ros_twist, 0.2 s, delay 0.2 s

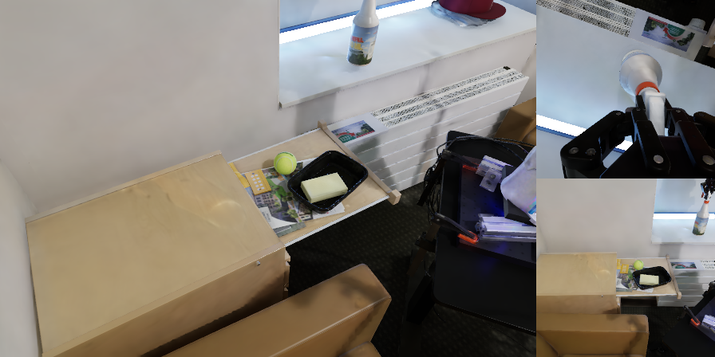R 523 -472 348, -1 -3 -100, 43 90 -3, 24. Camera 376 780 762, 25 -64 -72, -93 -36 0

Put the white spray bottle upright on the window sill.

twist: {linear: {x: 0.003, y: 0.001, z: -0.032}, angular: {x: -0.04, y: -0.01, z: 0.02}}
gripper: {position: 0.000}
